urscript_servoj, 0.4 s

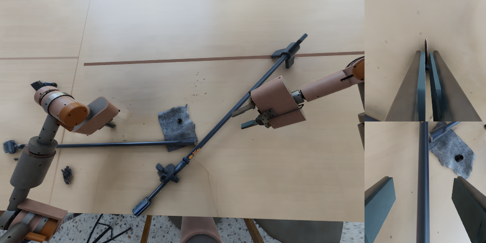R joints 143 -77 -118 -59 77 100 -120, 479 -122 117, -20 68 -70, 59 66 47, 50. L joints -112 -77 120 -96 -22 109 -73, 484 373 14, 0 1 -100, 65 -76 -1, 3. Camera 354 51 613, 23 4 -97, 1 -100 -4
servoj([2.5027, -1.3387, -2.0634, -1.0361, 1.3510, 1.7459, -2.1019]) # right
rq_move(90) # right
servoj([-1.9482, -1.3433, 2.0859, -1.6828, -0.3850, 1.9005, -1.2671]) # left
rq_move(244) # left

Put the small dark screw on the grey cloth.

rq_move(94) # right
servoj([-2.0389, -1.4261, 2.1996, -1.7128, -0.4097, 2.0008, -1.2256]) # left
rq_move(255) # left
